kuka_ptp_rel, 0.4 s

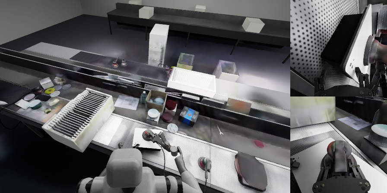R joints -10 42 -10 -102 29 6 28, 457 -166 147, 70 67 -26, 70 -71 4, 39. L joints 8 21 35 -115 -103 1 42, 369 -24 64, 61 -54 -58, 44 -39 81, 72. Camera -123 -56 1286, 70 -4 -72, -2 -100 3

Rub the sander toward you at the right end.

R: PTP_REL {A1 1.62, A2 -0.46, A3 -0.66, A4 1.40, A5 -0.21, A6 0.12, A7 0.45}
R: GRIP(0.0)
L: PTP_REL {A1 -0.13, A2 -0.06, A3 0.11, A4 -0.06, A5 0.16, A6 -0.07, A7 0.36}
